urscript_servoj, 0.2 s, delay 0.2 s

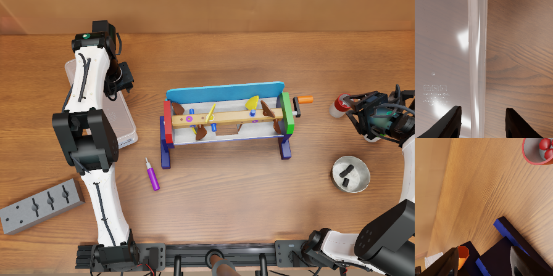R joints -32 88 66 -40 -40 36, 364 -347 202, 67 34 -66, -54 -39 -75, 45. L joints 5 139 127 -75 -1 -19, 484 295 86, 5 3 -100, 39 -92 -1, 35. Camera 29 40 917, 33 -1 -94, -2 -100 1
servoj([-0.5565, 1.5283, 1.1530, -0.6951, -0.7034, 0.6301]) # right
rq_move(136) # right
servoj([0.0872, 2.4205, 2.2134, -1.3029, -0.0246, -0.3401]) # left
rq_move(161) # left

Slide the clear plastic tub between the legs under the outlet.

servoj([-0.6075, 1.2403, 0.6970, -0.1560, -0.2165, 0.2346]) # right
rq_move(133) # right
servoj([0.0951, 2.4468, 2.2512, -1.3207, -0.0149, -0.3458]) # left
rq_move(164) # left
